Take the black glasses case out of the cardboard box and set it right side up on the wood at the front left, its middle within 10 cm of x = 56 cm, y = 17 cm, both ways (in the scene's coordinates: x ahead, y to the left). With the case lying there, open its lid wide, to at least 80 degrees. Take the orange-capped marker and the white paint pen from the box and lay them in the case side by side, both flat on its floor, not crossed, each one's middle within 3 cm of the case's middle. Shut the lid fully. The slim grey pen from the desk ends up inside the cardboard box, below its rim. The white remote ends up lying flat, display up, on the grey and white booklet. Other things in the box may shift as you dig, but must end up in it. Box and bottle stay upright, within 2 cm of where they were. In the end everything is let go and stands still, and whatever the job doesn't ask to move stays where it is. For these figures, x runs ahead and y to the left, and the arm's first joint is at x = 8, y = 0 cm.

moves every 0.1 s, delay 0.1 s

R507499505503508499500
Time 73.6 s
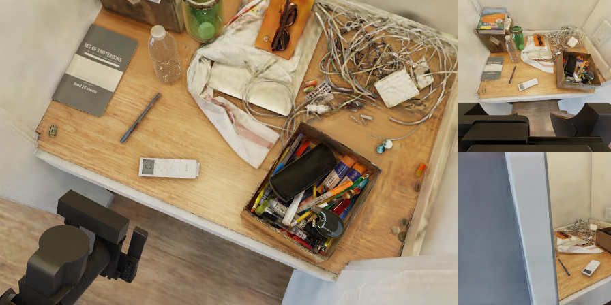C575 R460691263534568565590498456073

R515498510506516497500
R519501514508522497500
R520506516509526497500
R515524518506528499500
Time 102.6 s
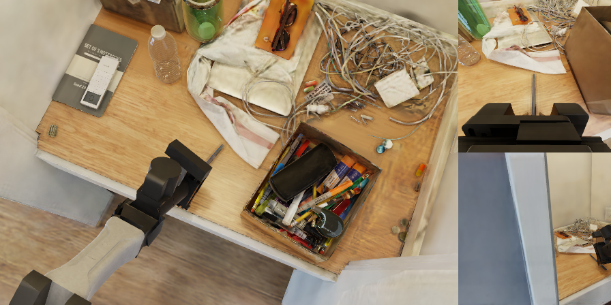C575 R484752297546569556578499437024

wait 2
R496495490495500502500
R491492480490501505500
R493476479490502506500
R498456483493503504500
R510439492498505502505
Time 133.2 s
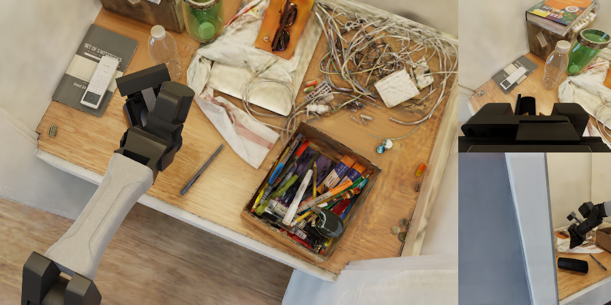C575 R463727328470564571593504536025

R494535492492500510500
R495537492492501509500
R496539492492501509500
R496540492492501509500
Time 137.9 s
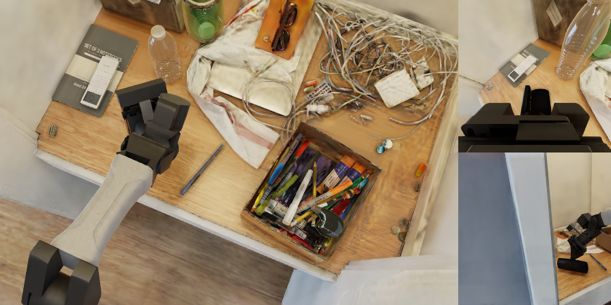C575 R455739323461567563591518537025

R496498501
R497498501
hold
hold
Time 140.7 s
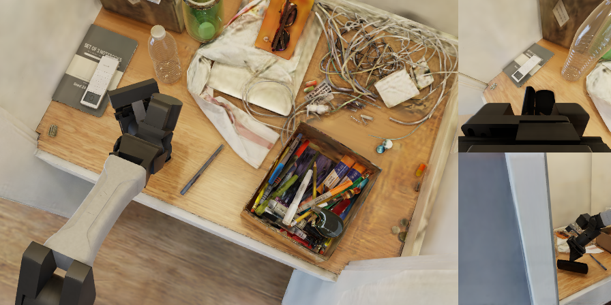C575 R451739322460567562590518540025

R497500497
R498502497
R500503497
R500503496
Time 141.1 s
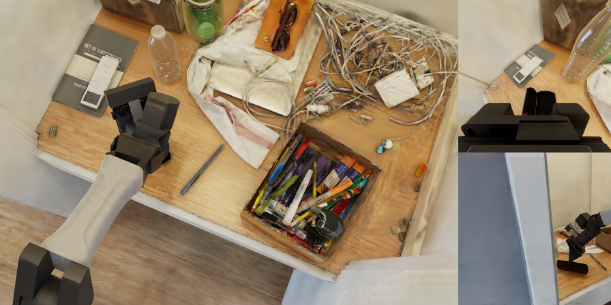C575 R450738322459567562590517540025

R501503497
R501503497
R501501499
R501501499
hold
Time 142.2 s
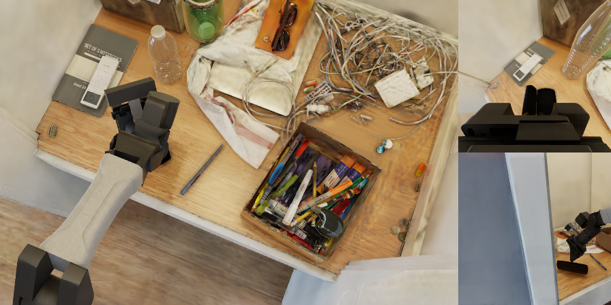C575 R452736321462570560591517538025

R544485484496514491500
R544481478496514492500
R543476476497513492500
R541478474497513493500
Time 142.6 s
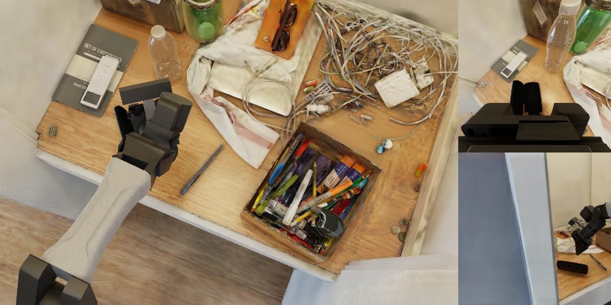C575 R464731317476575562596509526025

R539485471496512494500
R538491469495512494500
R528498476495509496500
R528497476495510496500
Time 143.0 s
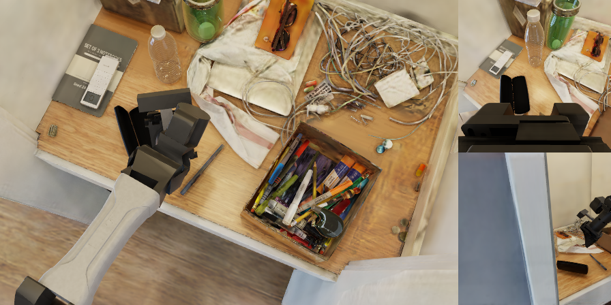C575 R476725310489577562599503514025

R530494475495510496500
R534491471494511495500
R529491476496509496500
R532489476496509495500
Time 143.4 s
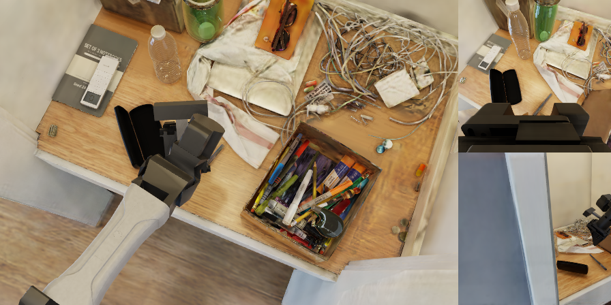C575 R486724301499581558600499503025

R533487477496509495500
R536484475496510494500
R531484481498508494500
R534484482498509493500
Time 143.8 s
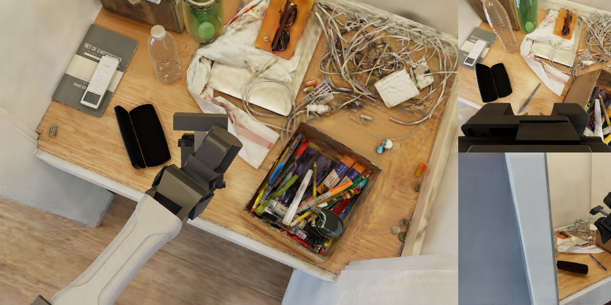C575 R494722295506584554600497495025

R535484481497509493500
R541482480497510493500
R533486485498507494500
R536494485498508495500
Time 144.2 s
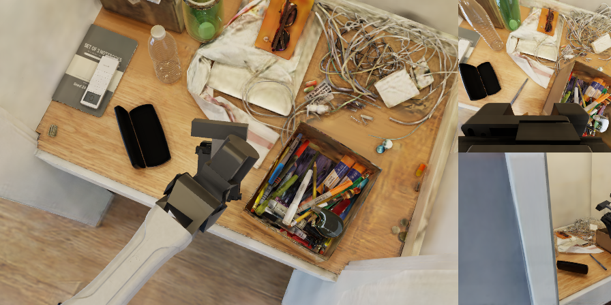C575 R503717289516584551598490485025

R537504485497508497500
R543505486497509496500
R549512486496510496500
R547523485494510498500
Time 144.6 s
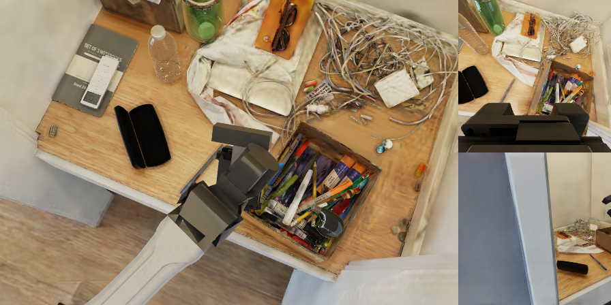C575 R515710285527582551596484476025

R540529486493508500500
R528530489493506501500
R520530491493506501500
R517528493493506501500
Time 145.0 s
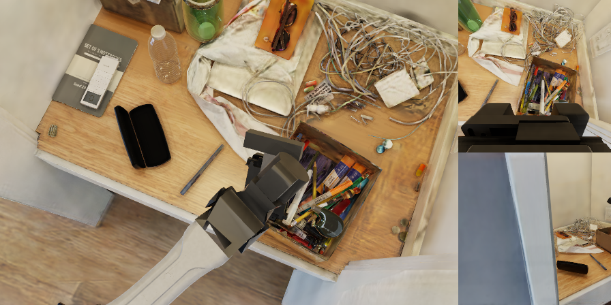C575 R526713280534583544592479468025

R517527495494506500500
R517528495495506500500
R514529493495506501500
R515529494495506502500
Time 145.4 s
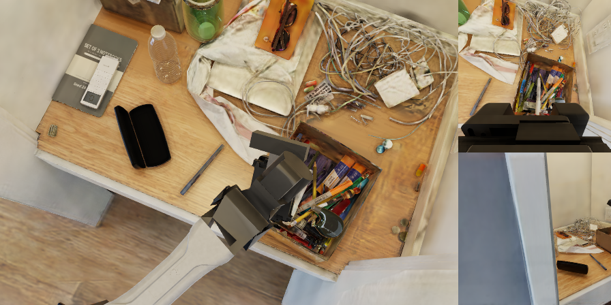C575 R529714279538583540591475466025

R515530495496506502500
R515531496496506502500
R512529496496506502500
R510525498497505502500
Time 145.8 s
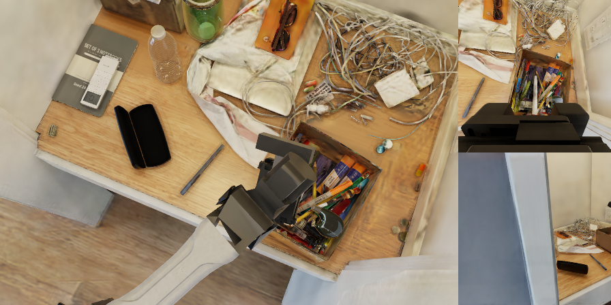C575 R531716277540584537589474463025

R509523499498504502500
R507521499499503502500
R506520500499502503500
R506521500499502503500
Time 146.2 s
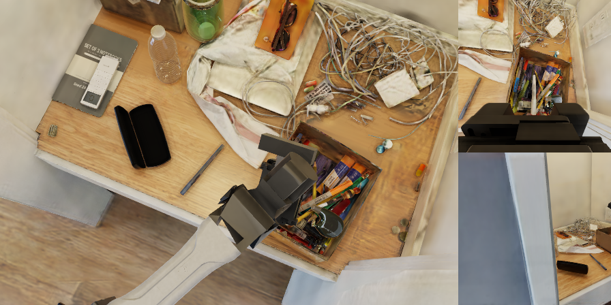C575 R532717277541584535589473462025

R506521500499502503500
R505519500499502503500
R504514500
R502504502
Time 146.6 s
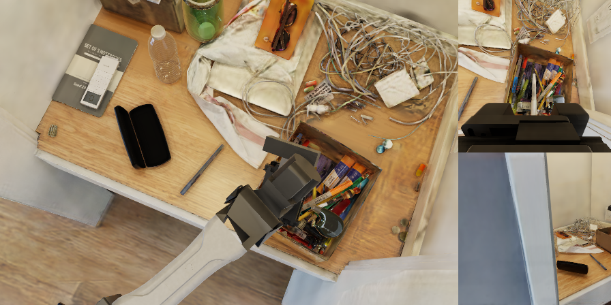C575 R533722276539586533589475461025

R500497502
R500494502
R499497501
R499497501
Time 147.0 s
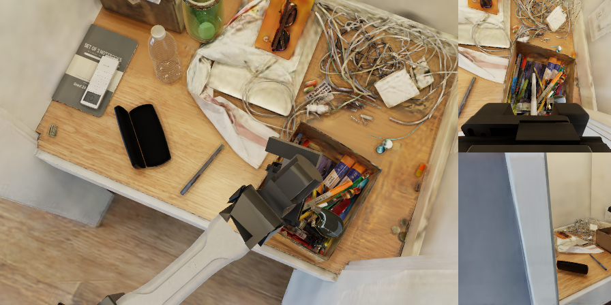C575 R534723276539586533588475460025

R499497501
R499497501
R499497501
R499497501
R499497501
R499497501
R500497501
R500497501
R500497500
R500497501
R500497500
R500498500
R502505500
R504513501
R505520501
R507519502
R509515503502500497500
R510507504502500496500
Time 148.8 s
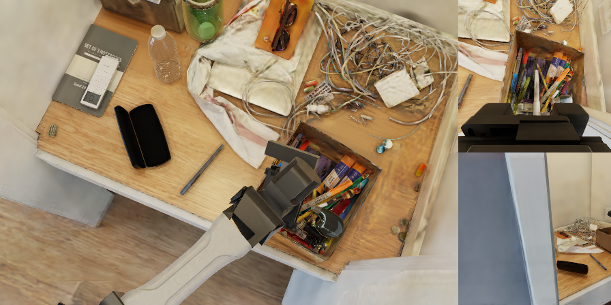C575 R533731276537588531589476461025

R510504503502500496500
R510503501502500496500
R509506500502500497500
R507508498
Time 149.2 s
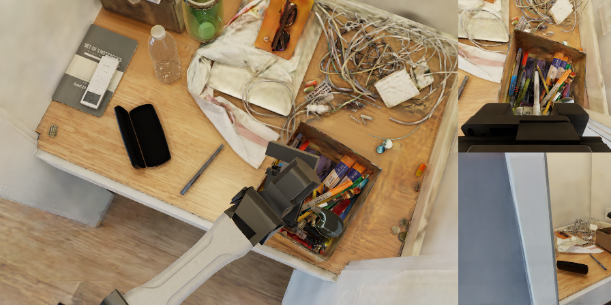C575 R534732277538587532589476461025

R507507496
R504507496
R504503498
R504501499
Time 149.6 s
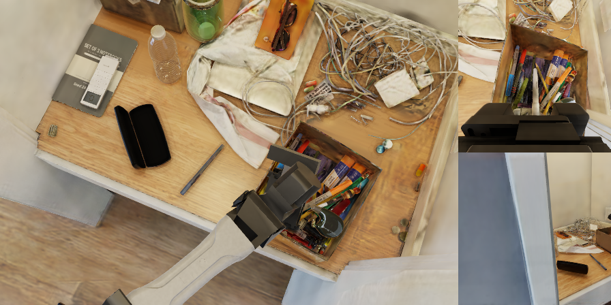C575 R535735276539587532588475460025

R504501499
R504501499
R504501499
R504501499
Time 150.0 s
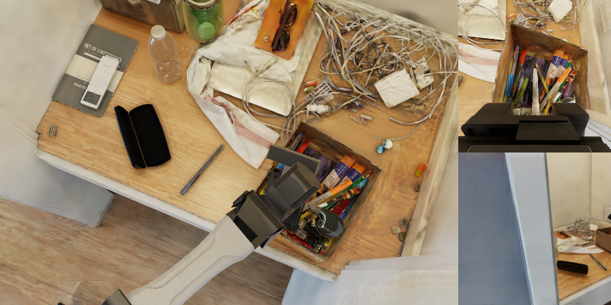C575 R535735276539586532588475460025

R504501499
R504501499
R504501499
R503501499
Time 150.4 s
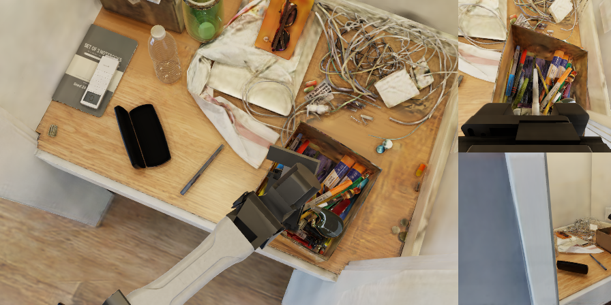C575 R535735276539586533588475460025

R503501500
R503501500
R503501500500500499475
R502501500500500499475
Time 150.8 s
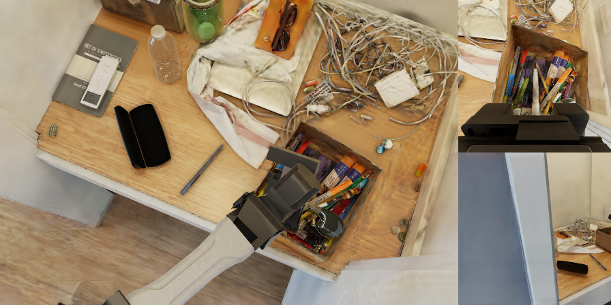C575 R535735276539586533589475461020

R501501499499501500486
R500500498499501500487
R499500498499501500487
R500500498499501500487
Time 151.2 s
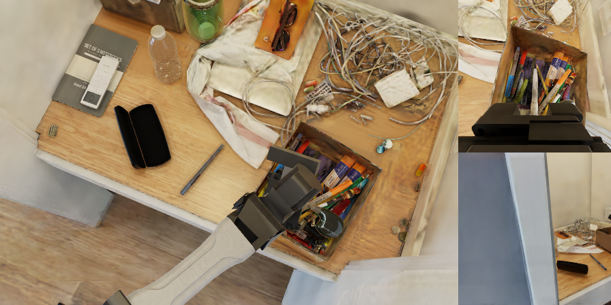C575 R536735276539585534589475461014

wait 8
R503491504503501498490
R506482509506500497490
R510470514511500493490
R515458519516500490490
R510451517520499489490
R504445513522498489490
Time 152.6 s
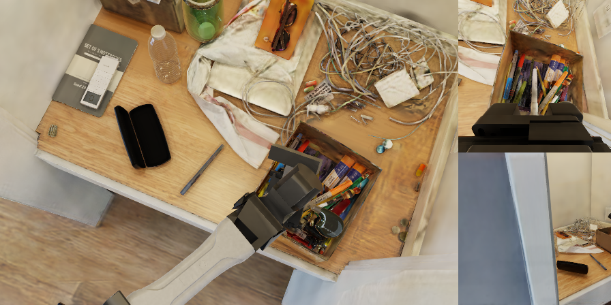C575 R538733277543583536587473460013

R488450507520494495490
R478456508518490499490
R464467510514486506490
R453477509510483512490
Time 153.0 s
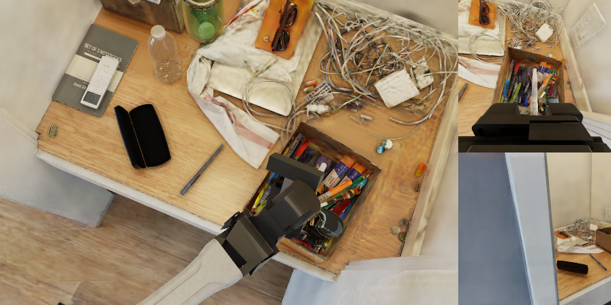C575 R537722274548576545585472456013

R459485510508485512490
R454486515506483513490
R450485520506481513490
R443486528506480512490
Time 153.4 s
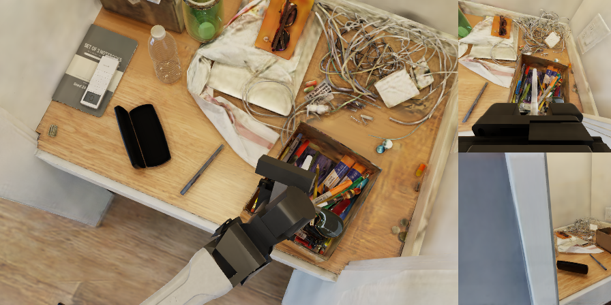C575 R531717275539576553590481461013

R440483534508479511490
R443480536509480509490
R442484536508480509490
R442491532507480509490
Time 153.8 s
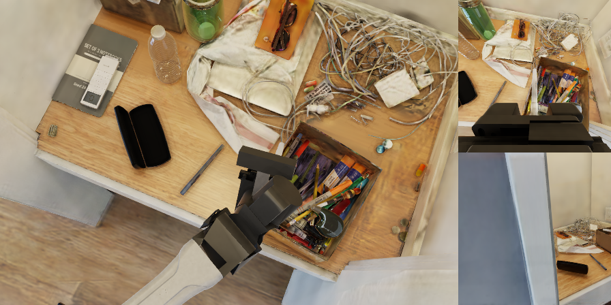C575 R520716282526576559595489472007

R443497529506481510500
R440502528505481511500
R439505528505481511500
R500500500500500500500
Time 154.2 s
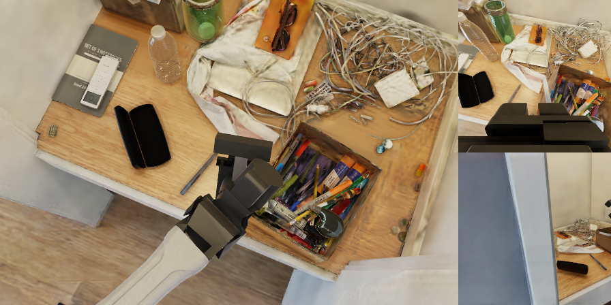C575 R509717290515576564598495483000

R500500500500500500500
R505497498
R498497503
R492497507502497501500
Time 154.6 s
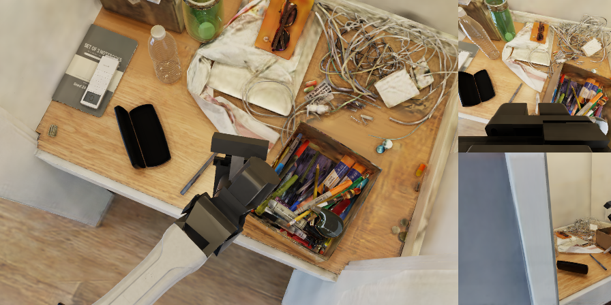C575 R509719288516577562598495482000

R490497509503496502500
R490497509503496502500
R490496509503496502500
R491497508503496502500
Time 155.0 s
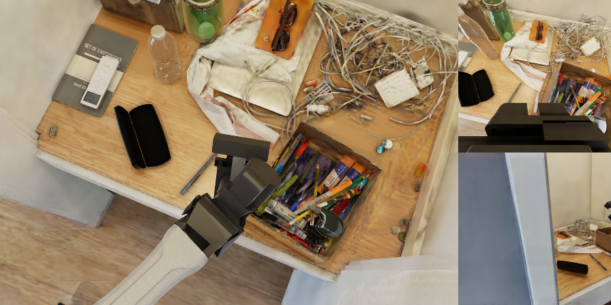C575 R509719288516577562598495482000

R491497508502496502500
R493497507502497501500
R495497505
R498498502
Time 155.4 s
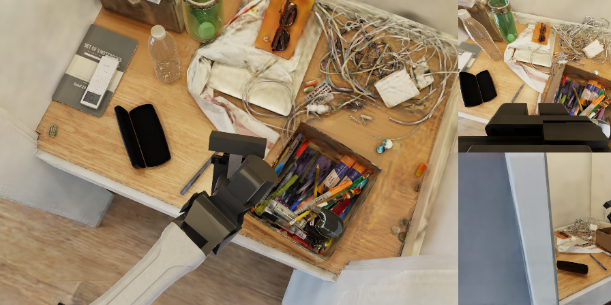C575 R507718290513576563599496484000

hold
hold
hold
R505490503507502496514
